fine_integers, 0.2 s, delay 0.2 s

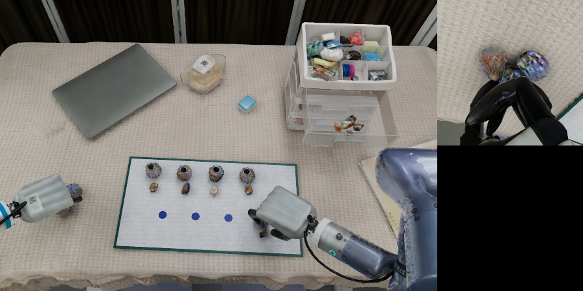R 252 -120 70, -17 31 -94, 56 81 17, 27, tips -16 97 113, -31 124 134, -30 80 81, -46 82 72, -61 84 62. L 315 362 18, -3 -2 -100, 44 -90 0, 34, tips 22 97 113, 42 129 131, 35 83 75, 52 79 71, 66 78 58. Camera 9 -4 871, 49 -1 -87, 0 -100 1
25178,-11995,7023,-8086,-27513,-3649,2695,-1587,9660,11273,-3081,12370,13405,-3047,8024,8093,-4574,8173,7201,-6078,8358,6160,31472,36197,1780,30509,6996,-562,3407,2186,9663,11320,4197,12903,13128,3473,8267,7450,5211,7916,7092,6597,7788,5756

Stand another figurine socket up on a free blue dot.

25203,-12013,7067,-8067,-27536,-3640,3260,-1574,9683,11233,-3078,12327,13394,-3047,8024,8092,-4569,8174,7189,-6078,8358,6160,31363,36179,5247,30512,6993,-564,0,2202,9635,11361,4197,12903,13129,3470,8269,7443,5211,7916,7092,6595,7788,5753
